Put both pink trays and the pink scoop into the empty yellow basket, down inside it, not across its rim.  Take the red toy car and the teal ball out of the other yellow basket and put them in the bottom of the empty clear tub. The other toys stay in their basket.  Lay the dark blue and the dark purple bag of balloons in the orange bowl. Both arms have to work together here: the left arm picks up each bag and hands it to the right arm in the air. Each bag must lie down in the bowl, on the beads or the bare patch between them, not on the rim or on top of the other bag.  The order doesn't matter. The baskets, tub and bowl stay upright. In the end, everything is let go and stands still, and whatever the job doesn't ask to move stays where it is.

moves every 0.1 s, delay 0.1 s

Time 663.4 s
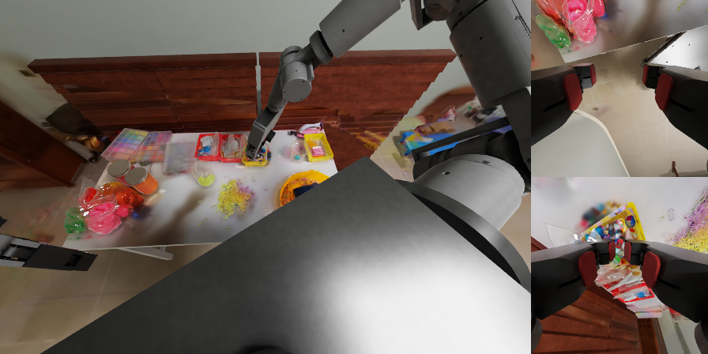C558 R485658381473595515452500412032e564507350 L371618265499600499597500477106e345551224 E468558

R500497500
R499498501
R498499502
R498500502
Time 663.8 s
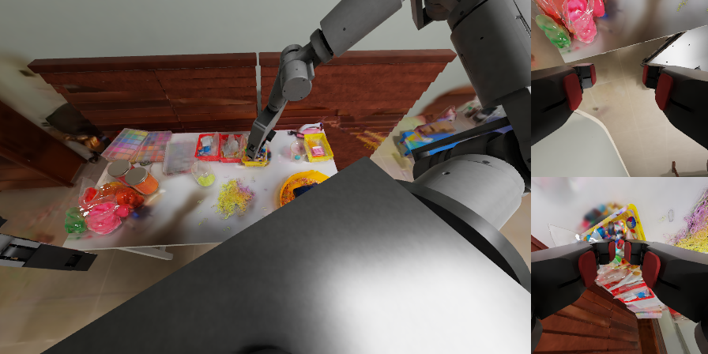C558 R485658382473595515453500412032e564507350 L371618265499600499597500477106e345551224 E468558

R498500501
R498500501
R498500501
hold
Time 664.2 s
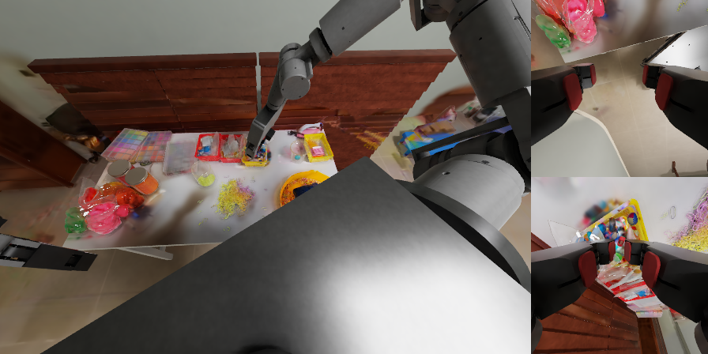C558 R484657383473595515453501412032e564507350 L371618265499600499597500477106e345551224 E468558

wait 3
R499500500
R498500500499500501500
R498500499
R498501499
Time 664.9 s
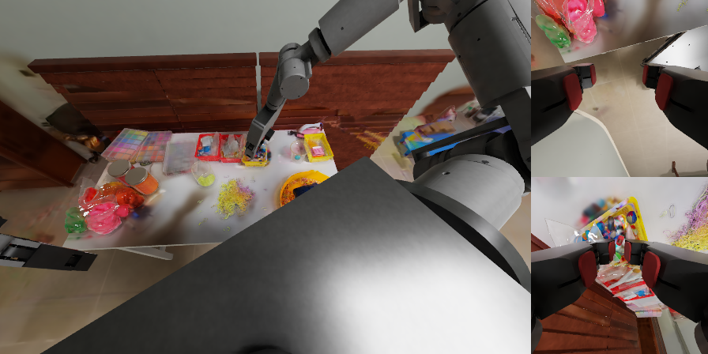C558 R484657383472595514453500412032e564508351 L371618265499600499597500477106e345551224 E468558

R499501500
R500502500
R500502500
R500502500
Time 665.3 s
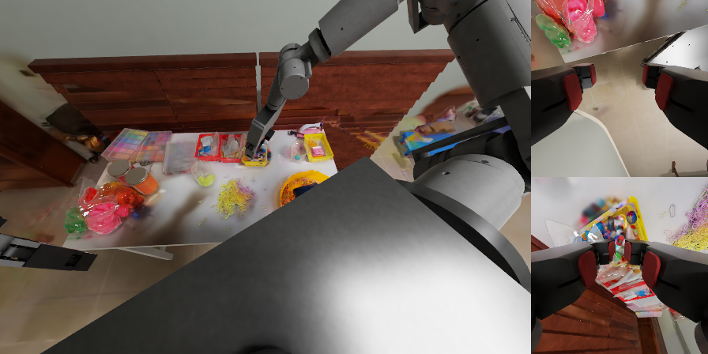C558 R484658383472595514453499412032e564508351 L371618265499600499597500477106e345551224 E468558

R500502500
R500502500
R500502500
R500500500
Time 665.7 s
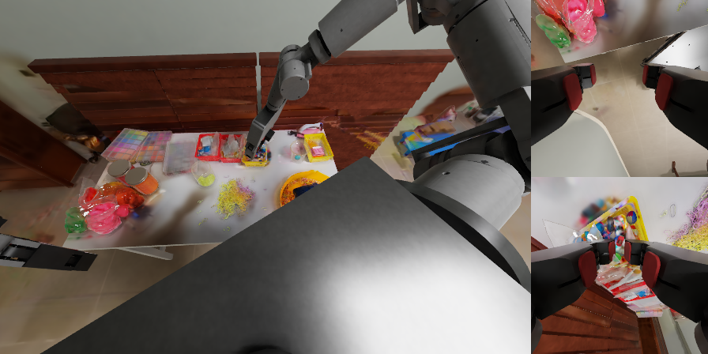C558 R484658383472595514452499412031e564508351 L371618265499600499597500477106e345551224 E468558

R500500500
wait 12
R500500500501500500500
R500500500502501499500
hold
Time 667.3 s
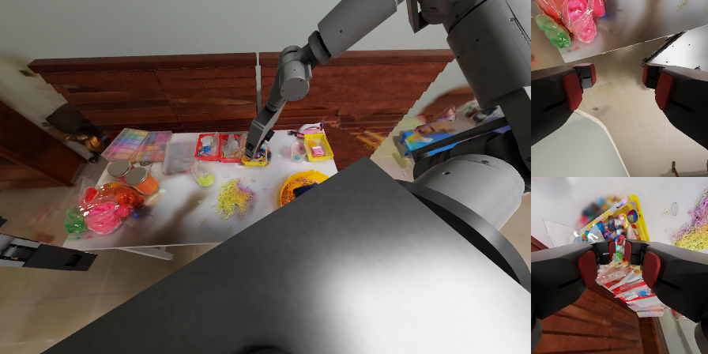C558 R483659383472595515451500413031e563508350 L371618265499600499597500477106e345551224 E468558

R499500500502500499505
R500500500502500499508
hold
hold
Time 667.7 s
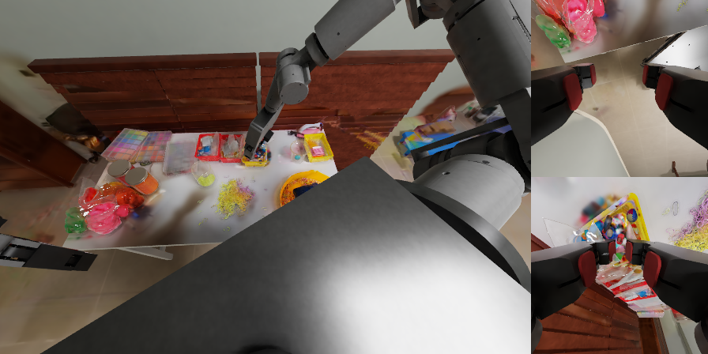C558 R483658383473595517452502413026e561507349 L371618265499600499597500477106e345551224 E468558

R501500501500501500514
R500500500
hold
R500500500500500500525
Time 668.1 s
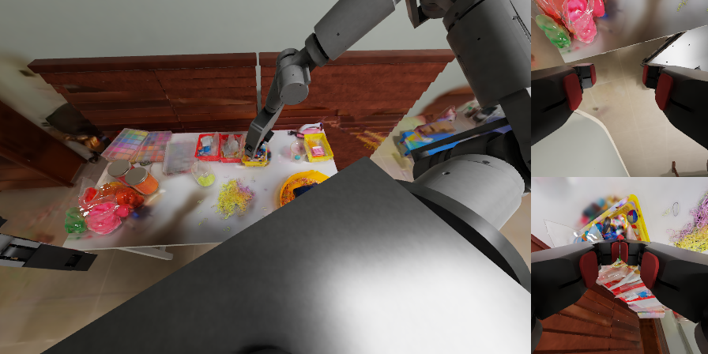C558 R484659383473595517451502413024e560507348 L371618265499600499597500477106e345551224 E468558

hold
R500500500500500500505
R500500500500500500527
hold
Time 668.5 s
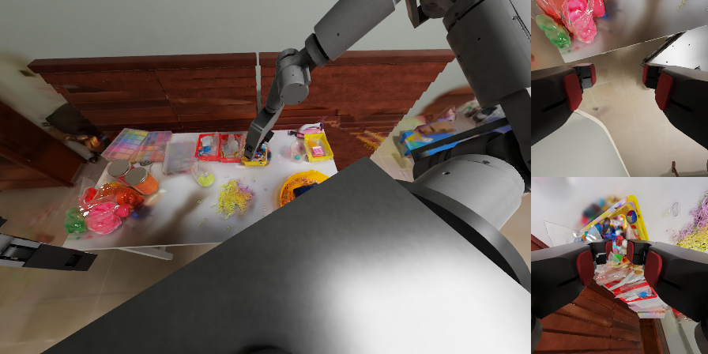C558 R484659383474595517451502413035e560507348 L371618265499600499597500477106e345551224 E468558

hold
R500500500500500500526
hold
R500500500500500500505
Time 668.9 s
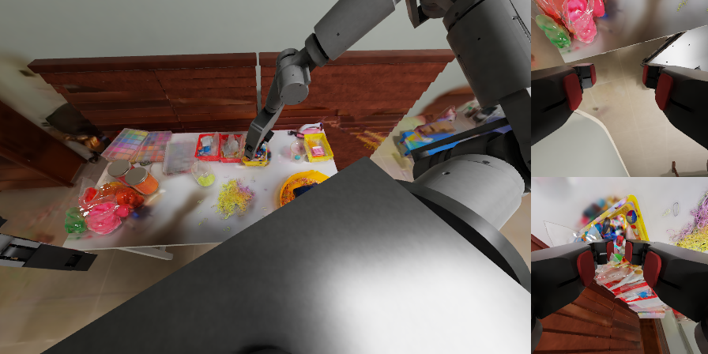C558 R484659383474595517451502413021e560507348 L371618265499600499597500477106e345551224 E468558

R500500500500500500526
hold
hold
R500500500500500500516
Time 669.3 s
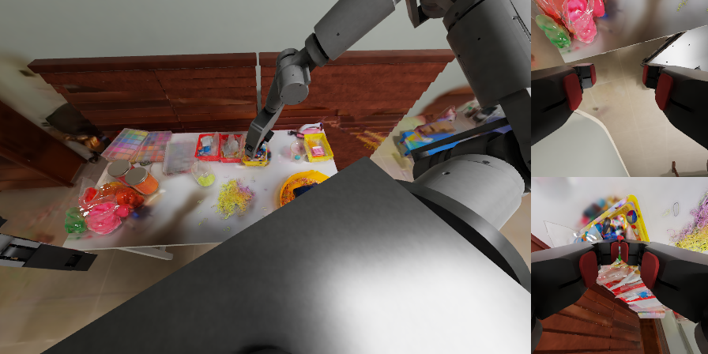C558 R484659383474595517451502413013e560507348 L371618265499600499597500477106e345551224 E468558

hold
hold
R499500500500500500515
hold
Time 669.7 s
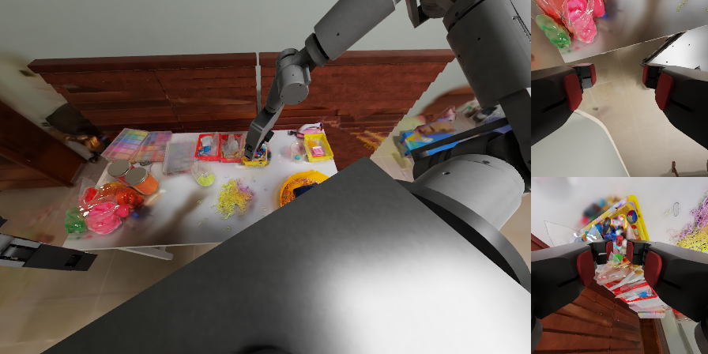C558 R484659383474595517451502413038e560507348 L371618265499600499597500477106e345551224 E468558

hold
R500500500500500500512
R500500500500500500509
hold
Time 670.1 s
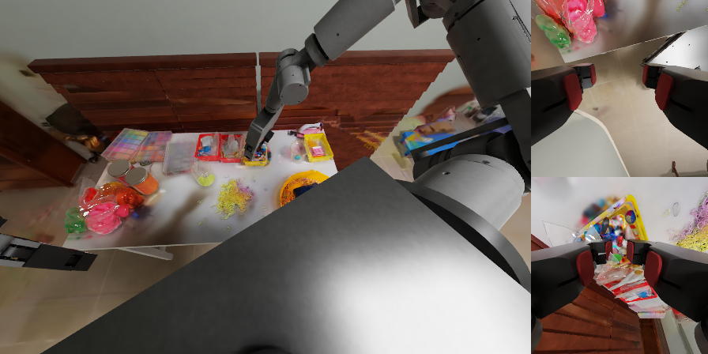C558 R484659383474595517451502413029e560507348 L371618265499600499597500477106e345551224 E468558

R500500500500500500510
R500500500500500500514
hold
R500499500500500500506
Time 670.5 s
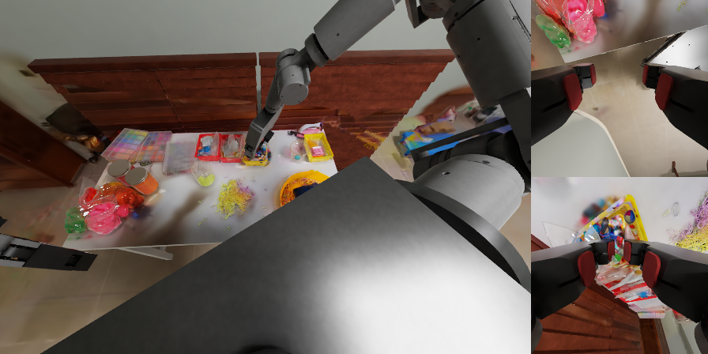C558 R484659383474595517451502413023e560507348 L371618265499600499597500477106e345551224 E468558

R500499500500500500517
hold
R501500500500500500507
R500500500500500500516
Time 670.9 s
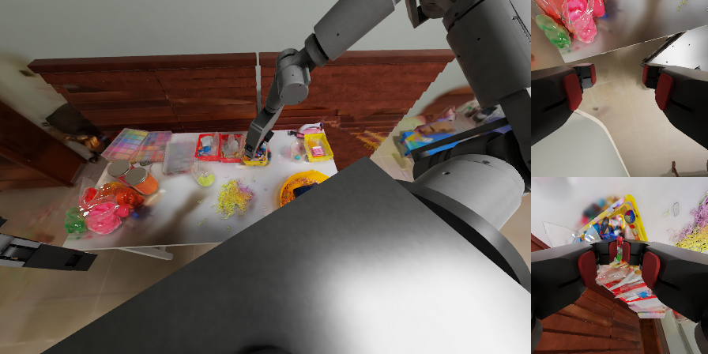C558 R484659383474595517451502413029e560507348 L371618265499600499597500477106e345551224 E468558

hold
R500500500500500500506
R500500500500500500523
hold
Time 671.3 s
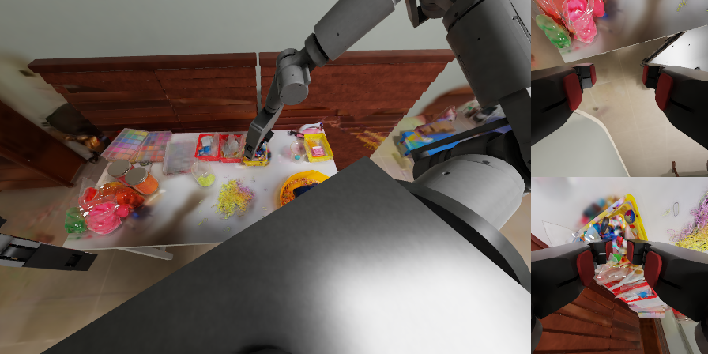C558 R484659383474595517451502413037e560507348 L371618265499600499597500477106e345551224 E468558

hold
R500500500500500500517
hold
hold
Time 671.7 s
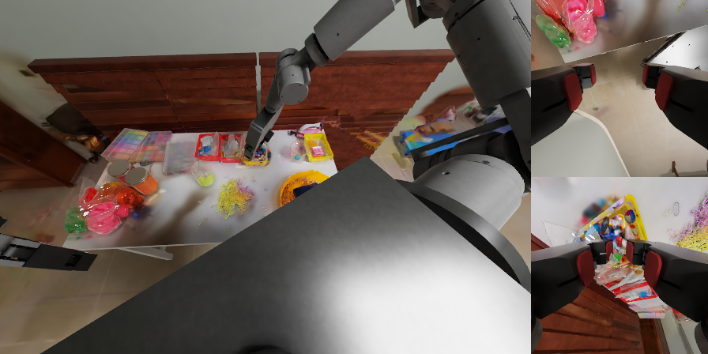C558 R484659383474595517451502413023e560507348 L371618265499600499597500477106e345551224 E468558

R500500500500500500518
hold
hold
R500499500500500500514
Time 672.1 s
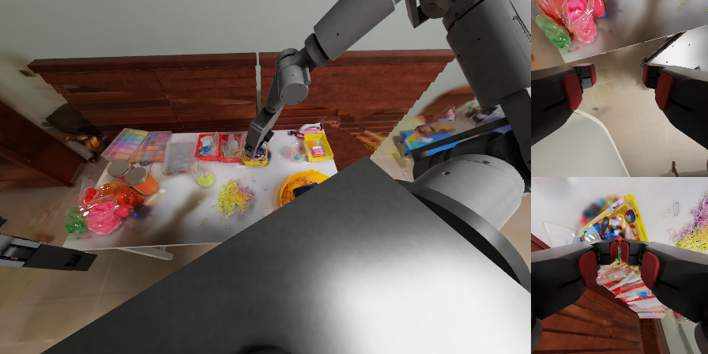C558 R484659383474595517451502413015e560507348 L371618265499600499597500477106e345551224 E468558

R500500500500500500508
hold
R500500500500500500510
R501500500500500500513
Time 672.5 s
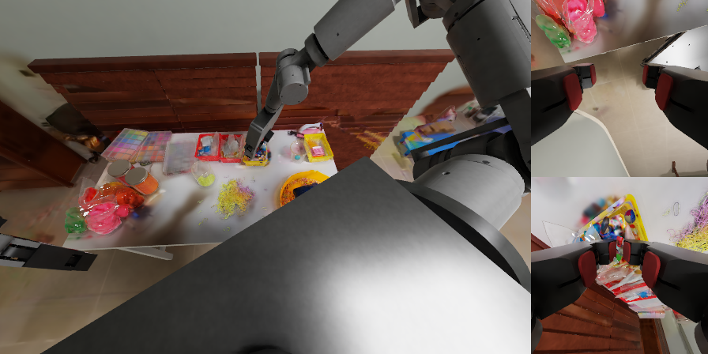C558 R484659383474595517451502413031e560507348 L371618265499600499597500477106e345551224 E468558

hold
R500499500500500500506
R500500500500500500516
R500500500
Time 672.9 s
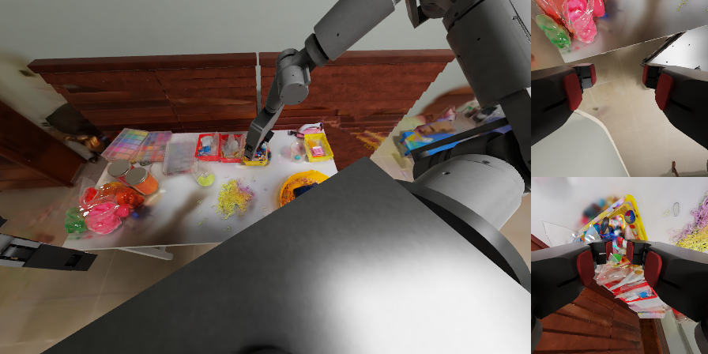C558 R484659383474595517451502413032e560507348 L371618265499600499597500477106e345551224 E468558

R500500500500500500507
R500500500500500500513
hold
hold
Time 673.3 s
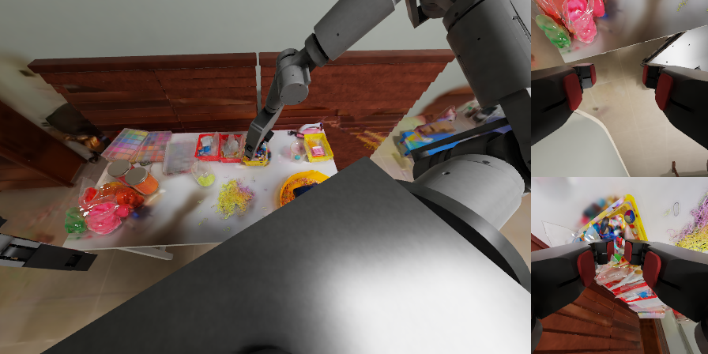C558 R484659383474595517451502413020e560507348 L371618265499600499597500477106e345551224 E468558

R500500500500500500526
hold
hold
R500500500500500500517
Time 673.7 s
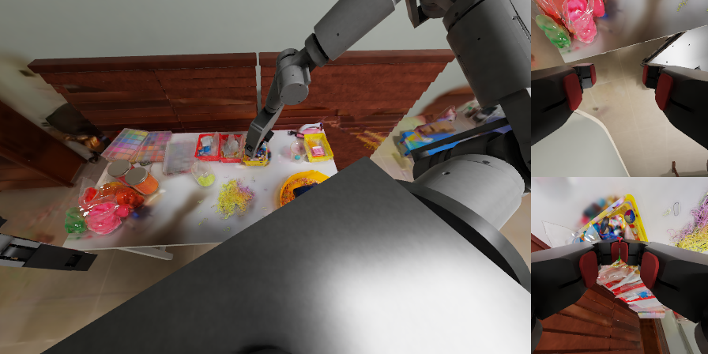C558 R484659383474595517451502413025e560507348 L371618265499600499597500477106e345551224 E468558

hold
hold
R500499500500500500518
hold
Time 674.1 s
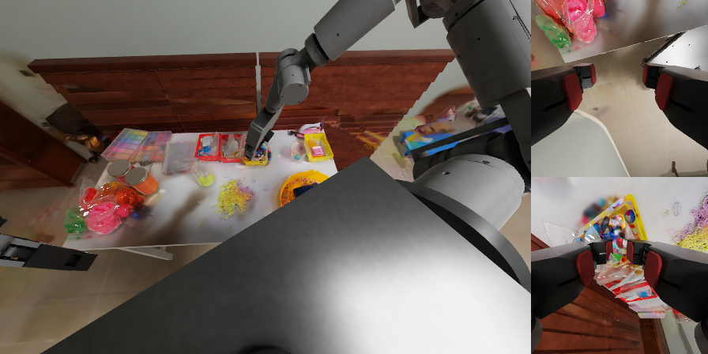C558 R484659383474595517451502413038e560507348 L371618265499600499597500477106e345551224 E468558

hold
R500500500500500500515
R500500500500500500509
hold
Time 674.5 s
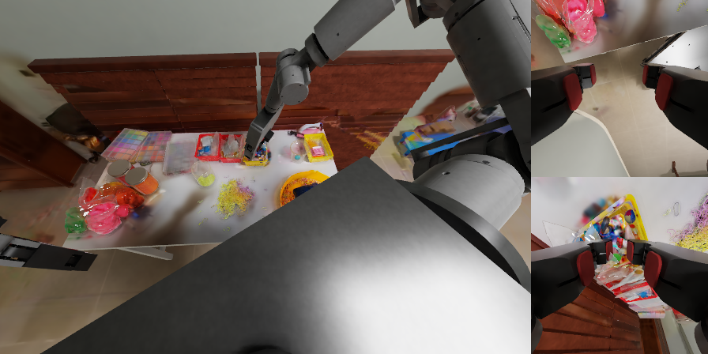C558 R484659383474595517451502413029e560507348 L371618265499600499597500477106e345551224 E468558

R500500500500500500510
R500500500500500500508
hold
R500500500500500500507
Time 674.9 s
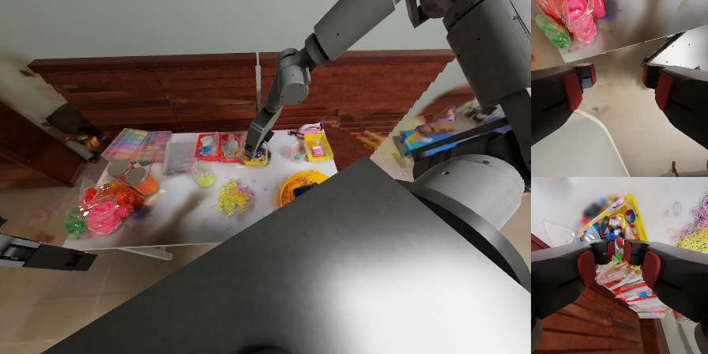C558 R484659383474595517451502413021e560507348 L371618265499600499597500477106e345551224 E468558

R500500500500500500522
hold
hold
R500500500500500500525
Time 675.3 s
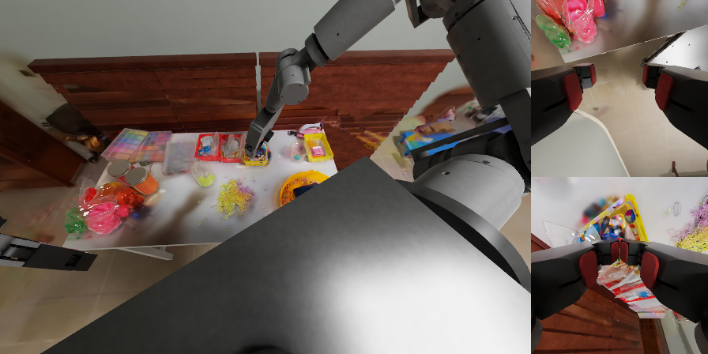C558 R484659383474595517451502413011e560507348 L371618265499600499597500477106e345551224 E468558

R500499500500500500495
hold
R500500500500500500520
hold
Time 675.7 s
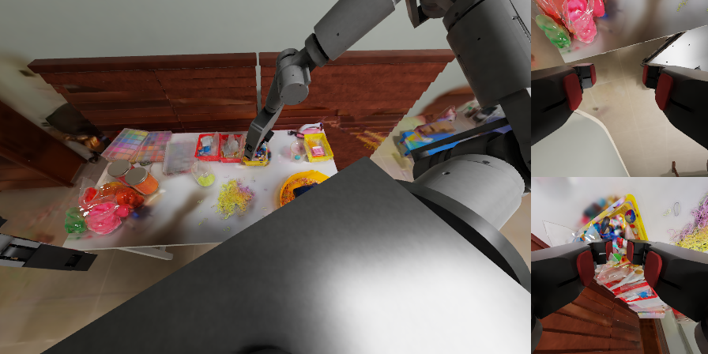C558 R484659383474595517451502413037e560507348 L371618265499600499597500477106e345551224 E468558

hold
R500500500500500500520
hold
hold
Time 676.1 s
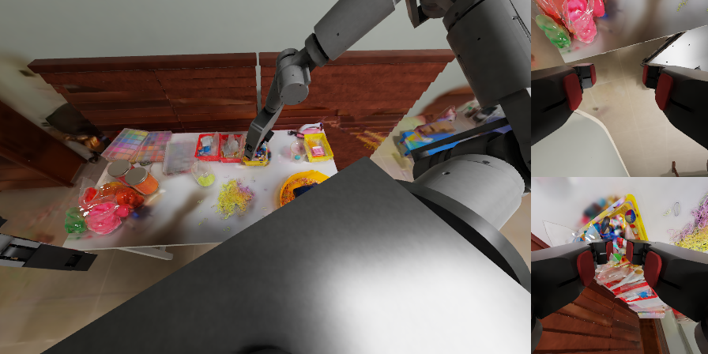C558 R484659383474595517451502413025e560507348 L371618265499600499597500477106e345551224 E468558

R500500500500500500515
R500500500500500500510
hold
R500499500500500500507
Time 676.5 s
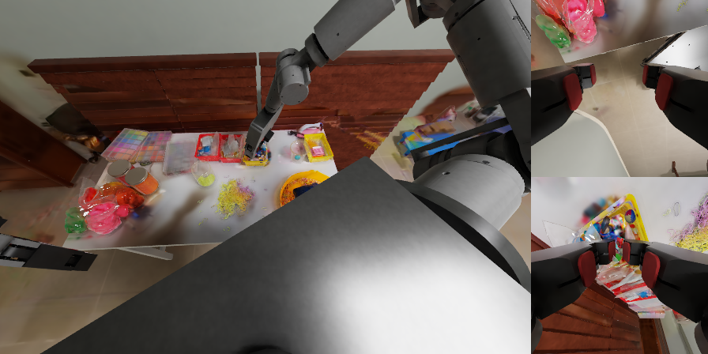C558 R484659383474595517451502413022e560507348 L371618265499600499597500477106e345551224 E468558

R500500500500500500485
R500502500500500500465
hold
hold
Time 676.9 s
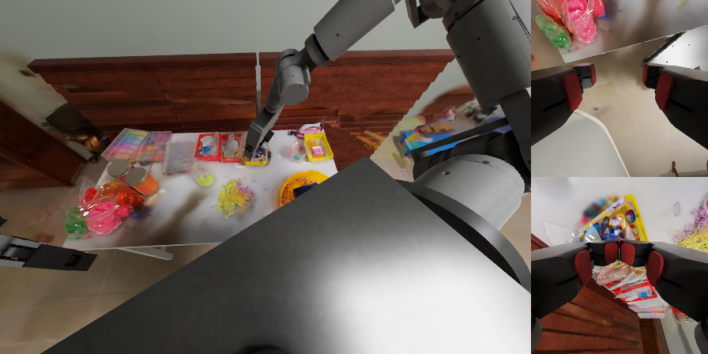C558 R484659383474595517451502413002e560507348 L371618265499600499597500477106e345551224 E468558

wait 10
R499490500
R499481501498499500500
R492483505
R487487509
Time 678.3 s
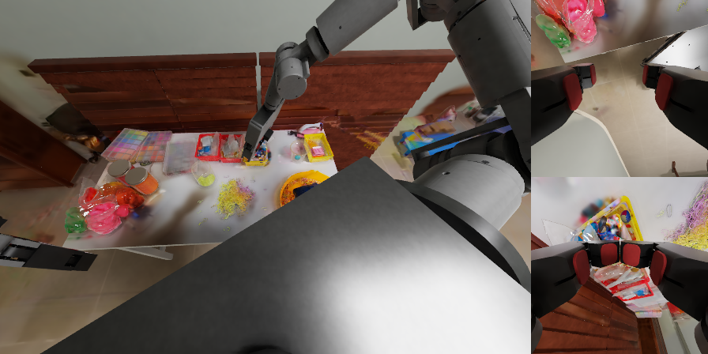C558 R483655383473595515452501412001e562507350 L371618265499600499597500477106e345551224 E468558

R485491508
R484494508
R491498505
R497500500
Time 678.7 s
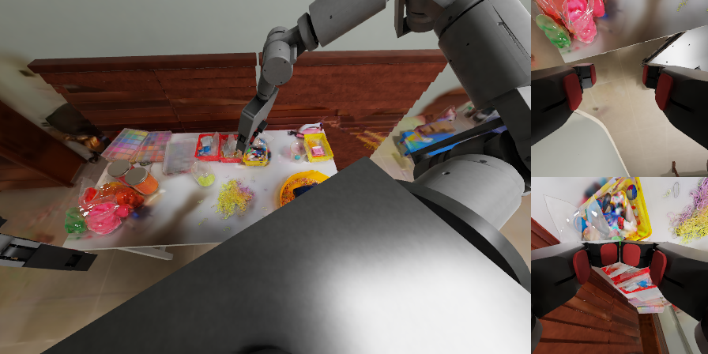C558 R477651387473595516452501412001e562509351 L371618265499600499597500477106e345551224 E468558

hold
hold
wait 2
R501500500500499501514
R502500499499499501506
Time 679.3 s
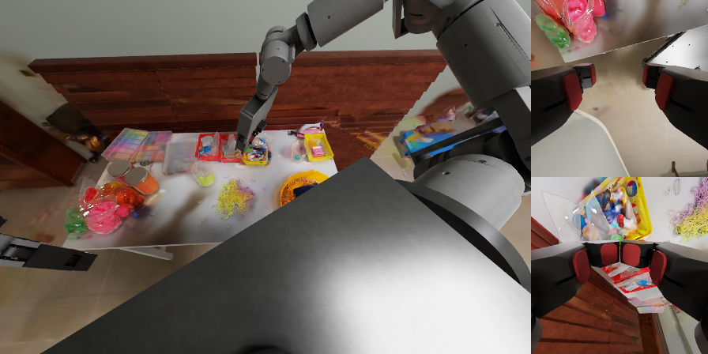C558 R476651387473595515452501412001e561510351 L371618265499600499597500477106e345551224 E468558

R501501498499499500505
R502501500
R503501499500500500505
R503500500500500500505
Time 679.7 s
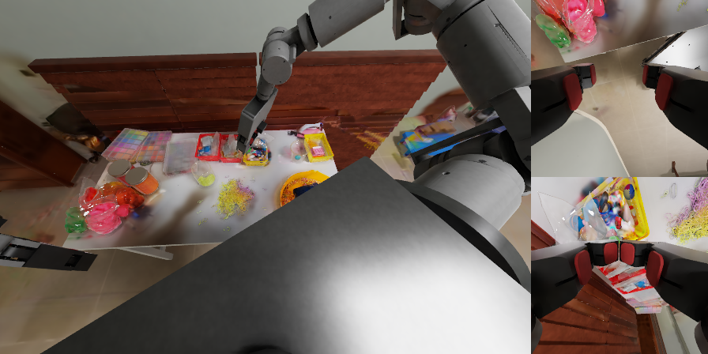C558 R476652386473595514454500411002e562510352 L371618265499600499597500477106e345551224 E468558

R502500500500500500505
R502500500500501501505
R502500499
R502500500500500500506
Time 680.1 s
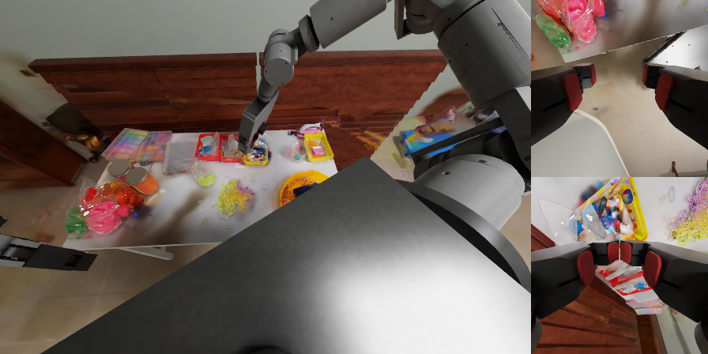C558 R478653385473595513453499412003e562510352 L371618265499600499597500477106e345551224 E468558

R502500500500500500507
R502501499500500500507
R502500499500500500508
R503500500500500500508
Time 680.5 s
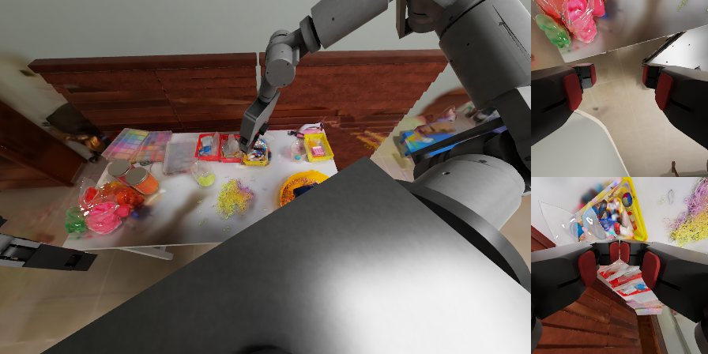C558 R479653384473595513453499412007e563510352 L371618265499600499597500477106e345551224 E468558

R502500500500500500510
R502501500
R502501499
R503501499
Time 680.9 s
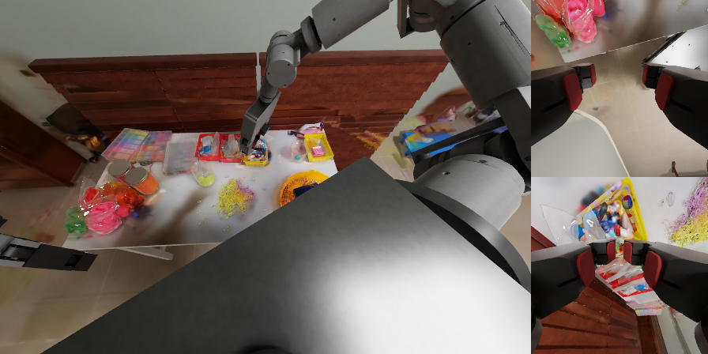C558 R479653384474596513453499412018e563509352 L371618265499600499597500477106e345551224 E468558

R502500500500500501506
R502500500500500501505
R502500500501500500508
R502500500501500500516
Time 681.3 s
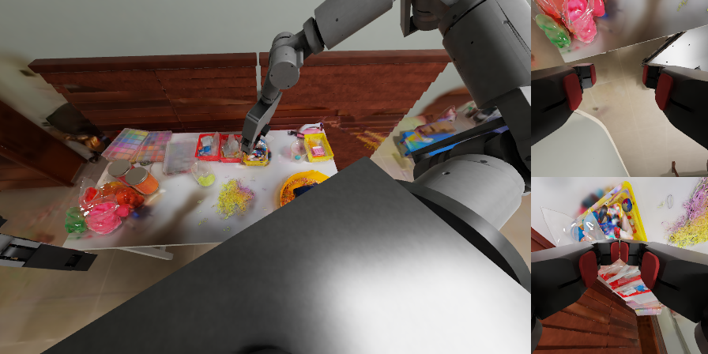C558 R480654384473595514453499412010e564509352 L371618265499600499597500477106e345551224 E468558

R502500500500500500513
R502500499
R503501499
R502500500500500501513
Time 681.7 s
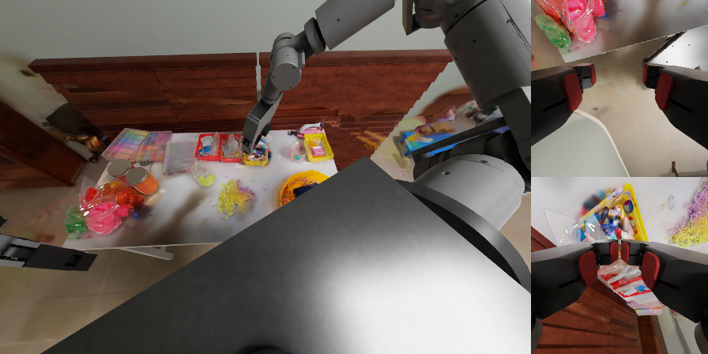C558 R481654384473595514453500412011e564508351 L371618265499600499597500477106e345551224 E468558

R502500500500500501522
R502500500
R502501499
R502500499500500500509
